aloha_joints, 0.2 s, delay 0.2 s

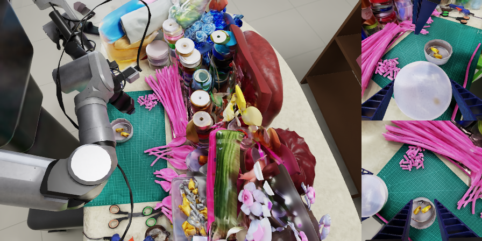R joints -75 -23 75 -113 -52 85 -29, 275 66 122, 24 22 -95, 70 -72 1, 42. L joints 23 75 -37 -124 17 -10 81, 193 161 87, 49 -71 -50, -82 -57 0, 97. Camera 435 -368 886, 2 44 -90, 100 -7 -2
[0.406, 1.309, -0.654, -2.164, 0.299, -0.172, 1.419, 0.94, -1.311, -0.409, 1.302, -1.974, -0.903, 1.486, -0.513, 0.41]

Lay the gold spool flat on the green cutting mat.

[0.398, 1.291, -0.658, -2.173, 0.295, -0.143, 1.424, 0.55, -1.354, -0.399, 1.253, -1.937, -0.852, 1.444, -0.517, 0.54]
